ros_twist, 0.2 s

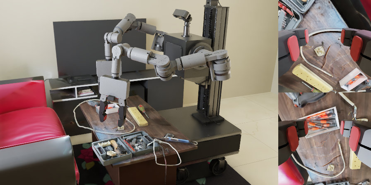R 474 -245 108, -1 -1 -100, -99 17 1, 106. L 556 119 93, 9 -5 -99, 72 -69 10, 106. Camera 936 1683 870, -32 -88 -34, -94 34 0

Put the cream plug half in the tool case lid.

right_twist: {linear: {x: 0.000, y: 0.000, z: 0.000}, angular: {x: 0.00, y: 0.00, z: 0.00}}
right_gripper: {position: 0.106}
left_twist: {linear: {x: -0.102, y: -0.115, z: -0.007}, angular: {x: -0.04, y: 0.10, z: 0.61}}
left_gripper: {position: 0.106}
